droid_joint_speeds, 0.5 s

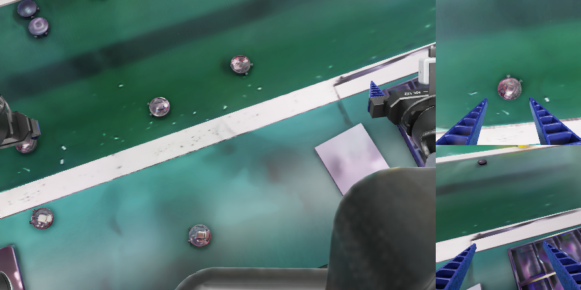R joints 2 -8 0 -119 -12 56 -95, 434 -232 95, 79 9 -60, 12 -99 1, 103. L joints -10 53 6 -80 50 80 82, 334 504 41, 18 5 -98, 25 -97 0, 63. Camera 95 114 950, 24 0 -97, 0 -100 0

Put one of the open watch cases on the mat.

[0.00, 0.00, 0.00, 0.00, 0.00, 0.00, 0.00, 0.00, -0.04, -0.04, -0.03, 0.09, -0.02, -0.05, 0.03, 0.49]
